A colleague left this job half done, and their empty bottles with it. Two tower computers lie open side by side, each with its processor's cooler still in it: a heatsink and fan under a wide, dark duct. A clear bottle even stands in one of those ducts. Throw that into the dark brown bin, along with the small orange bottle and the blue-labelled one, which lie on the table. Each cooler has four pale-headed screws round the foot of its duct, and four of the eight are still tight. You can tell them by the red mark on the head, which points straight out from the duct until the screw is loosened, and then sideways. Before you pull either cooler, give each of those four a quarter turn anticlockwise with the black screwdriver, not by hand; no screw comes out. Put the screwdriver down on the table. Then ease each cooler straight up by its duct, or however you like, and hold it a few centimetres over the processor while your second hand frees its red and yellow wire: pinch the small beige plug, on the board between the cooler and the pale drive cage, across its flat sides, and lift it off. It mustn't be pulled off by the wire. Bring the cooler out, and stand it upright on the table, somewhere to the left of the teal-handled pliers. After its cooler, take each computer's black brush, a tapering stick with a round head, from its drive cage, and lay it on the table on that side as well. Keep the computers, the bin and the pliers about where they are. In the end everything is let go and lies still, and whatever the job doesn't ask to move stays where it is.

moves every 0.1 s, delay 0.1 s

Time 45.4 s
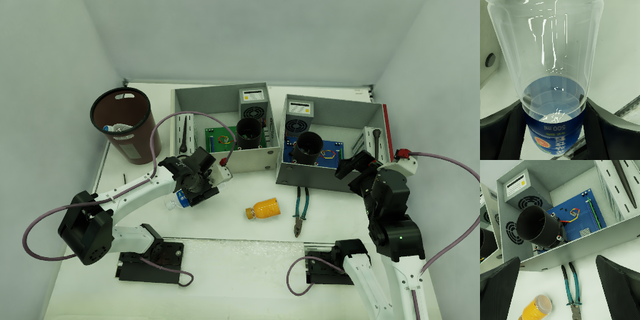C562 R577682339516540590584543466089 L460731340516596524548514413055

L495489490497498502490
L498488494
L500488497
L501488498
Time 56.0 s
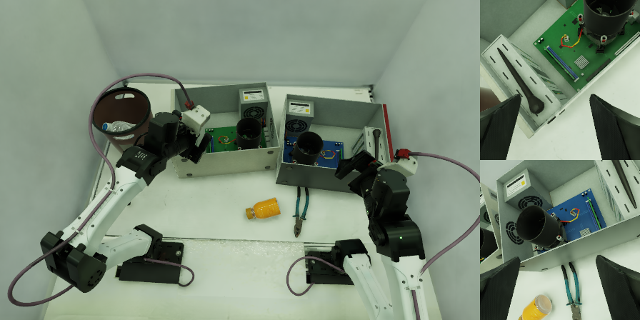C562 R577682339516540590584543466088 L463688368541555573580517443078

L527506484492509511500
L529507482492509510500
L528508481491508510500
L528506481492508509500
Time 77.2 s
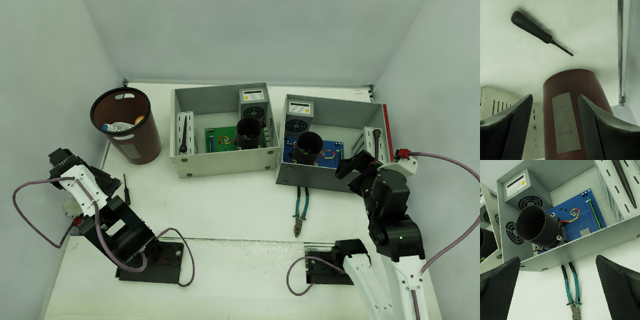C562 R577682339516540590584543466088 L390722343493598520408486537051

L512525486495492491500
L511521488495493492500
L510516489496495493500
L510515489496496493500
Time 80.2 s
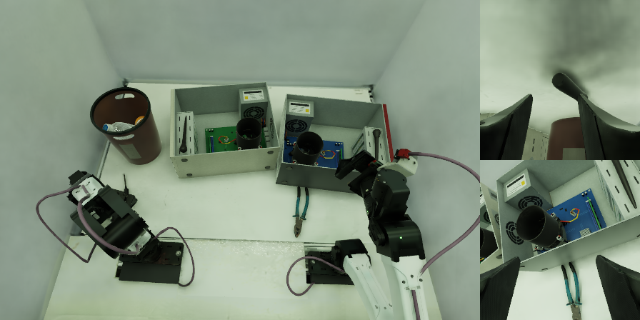C562 R577682339516540590584543466088 L397745336507599511403504525051

L491512511504501505500
L492508510504501504500
L494505508503501504500
L495503507502501503500
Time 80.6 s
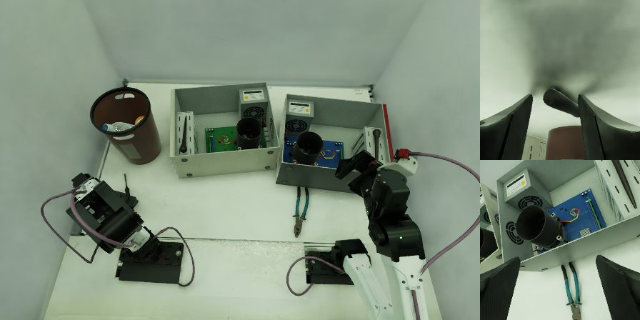C562 R577682339516540590584543466088 L396750337505599513403502525051

L496502506502501502500
L497501506
L497501505501501501471
L498501505501501501471
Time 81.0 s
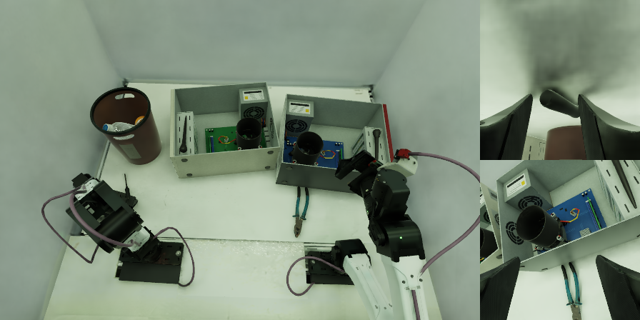C562 R577682339516540590584543466088 L396750337504599513403501525047

L498501504501501501479
L499500502
hold
hold
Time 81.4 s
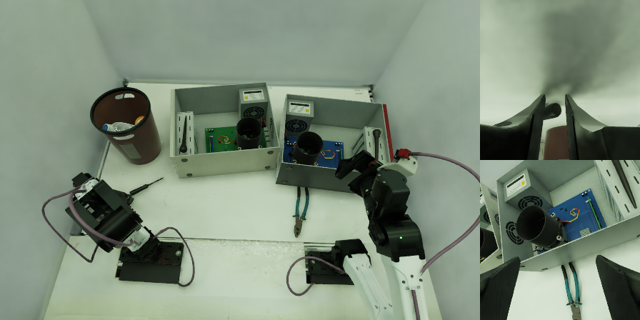C562 R577682339516540590584543466088 L395750338503599514403500525022

hold
L500500501500501500478
L500500501500501500478
L501500500500501500487
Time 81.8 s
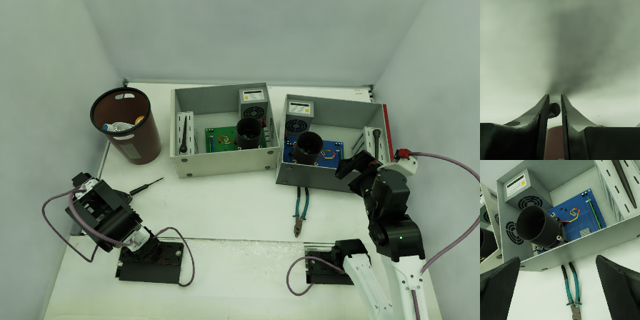C562 R577682339516540590584543466088 L395750338503599515403499525006

L502500499
L502500499
L502500499
L502497499
L502493499
L502488499
L501482499
L499479499
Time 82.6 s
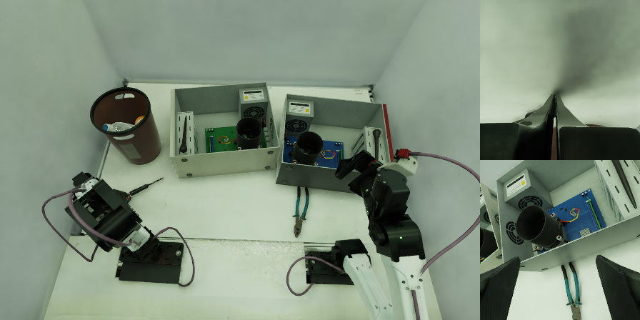C562 R577682339516540590584543466088 L396750338505599514403501526000

L496477502
L495481503502500503500
L496486502
L496489502
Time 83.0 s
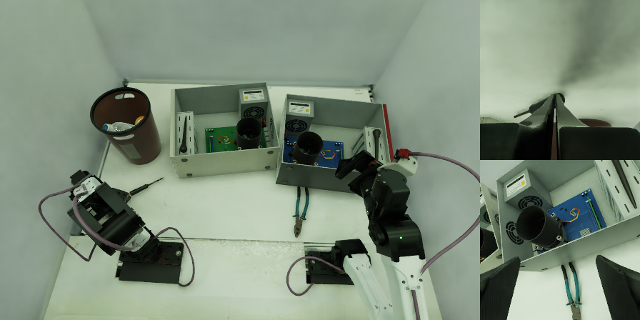C562 R577682339516540590584543466088 L396747338505599513404502526000

L495490503502500502500
L494490504502500503500
L493489504502500503500
L494490504502500503500
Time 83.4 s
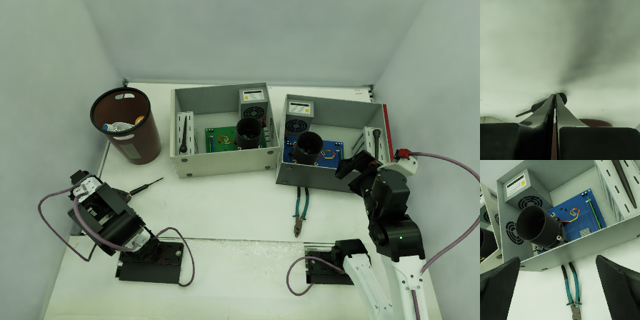C562 R577682339516540590584543466088 L397746337506599512404502526000

L496494502
L498498500
hold
hold
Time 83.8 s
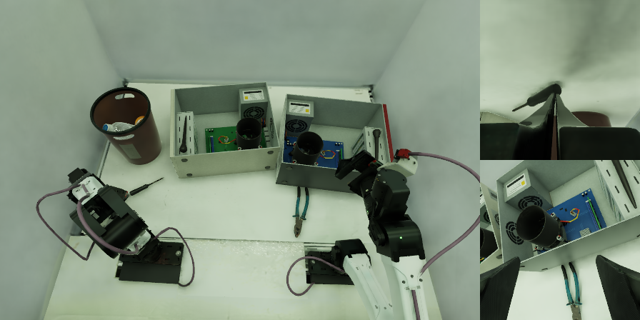C562 R577682339516540590584543466088 L395744338504599514404500526000

hold
hold
L500500501500502500538
L500499502500505500538
L502496505500512500531
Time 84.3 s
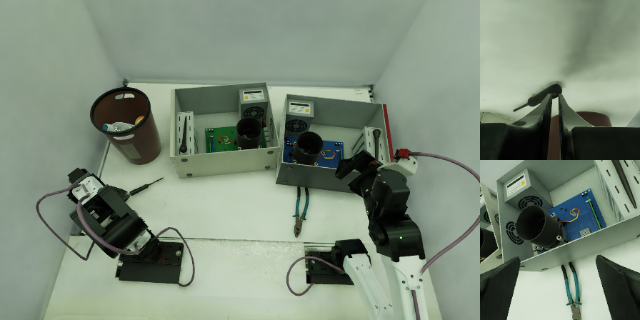C562 R577682339516540590584543466088 L395743338504599514404499527021

L504495506500517500500
L507494507499522499500
L510494507499525499500
L512493508499527498500
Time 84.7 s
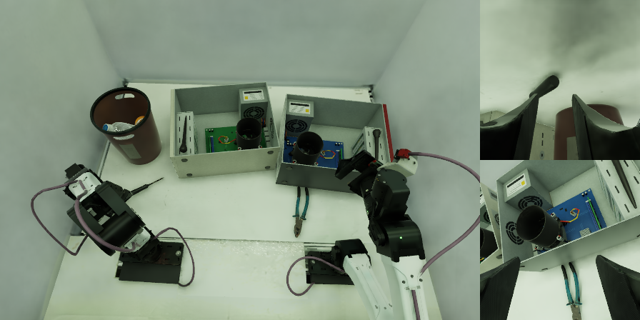C562 R577682339516540590584543466088 L395741341504599514409497541037

L513493507499528498500
L513493507499529498500
L513493507499529498500
L513493506499528498500
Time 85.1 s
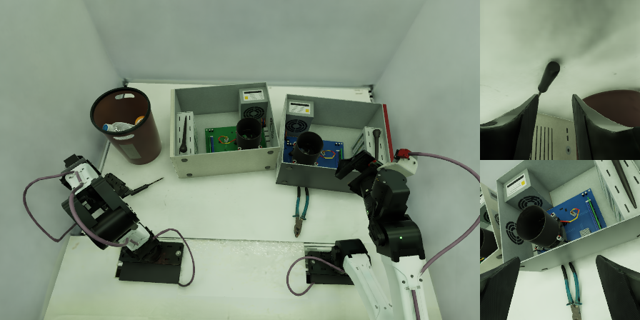C562 R577682339516540590584543466088 L396738344506599512423497564037

L513494505498527498500
L512496503498522497500
L510497501498517497500
L508500499499510497500
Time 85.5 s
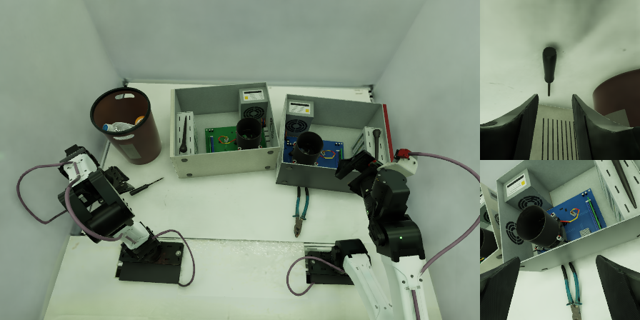C562 R577682339516540590584543466088 L397735347509599510441497581037

L506501498499506497500
L506502498499503497500
L505502499499502498500
L504502500
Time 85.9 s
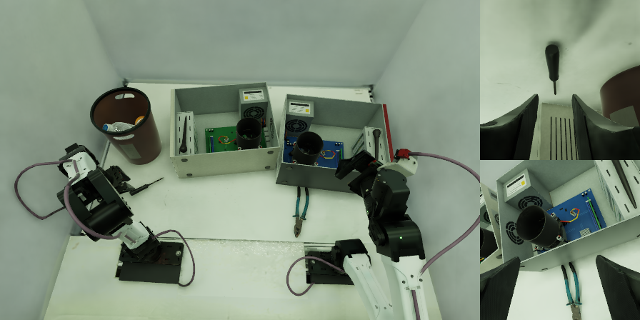C562 R577682339516540590584543466088 L398735347510599509446498584037

L504502501
L503502501
L502502500
hold
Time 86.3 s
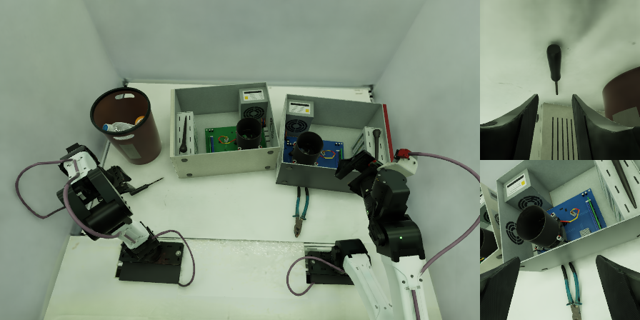C562 R577682339516540590584543466088 L399735347511599508447499585037

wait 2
L501506500
L501513500501499499500
L502524501
L503535500500498499500
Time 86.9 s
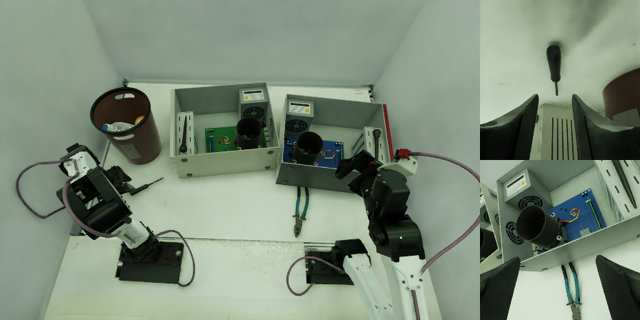C562 R577682339516540590584543466088 L399736347511599508447499585037

L503530500
L501526502
L499523504503498502500
L499521503502498502500
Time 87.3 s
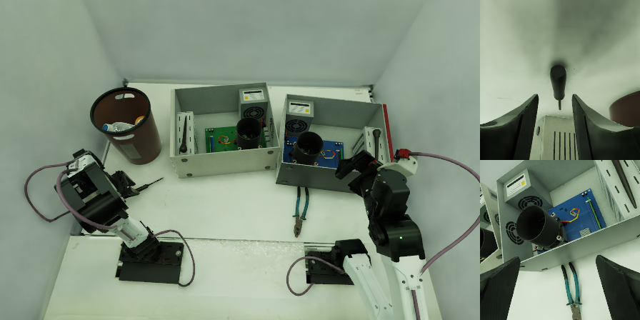C562 R577682339516540590584543466088 L400744346512599506447501585037

L500520501
L500512502
L500508501
L501506499
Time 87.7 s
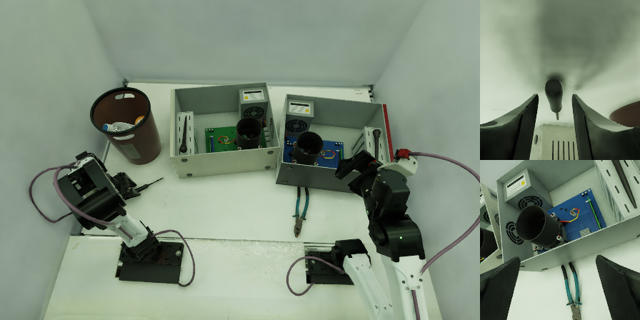C562 R577682339516540590584543466088 L399748347512599508448500585037

L502506498
L502506497500497500484
L502506497500497499484
L502505497500498499488
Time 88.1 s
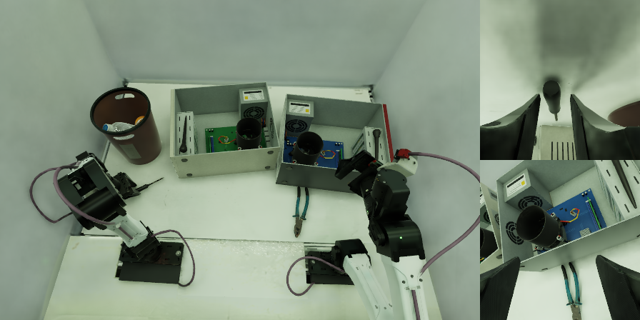C562 R577682339516540590584543466088 L399749347511599508447499585028

hold
hold
hold
L501500500500500500478
